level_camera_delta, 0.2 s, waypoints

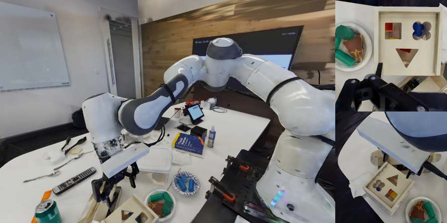R -140 429 322, 19 97 -16, -64 0 -77, 87. Camera 643, 1 35 94, 100 -3 0

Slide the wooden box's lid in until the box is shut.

done
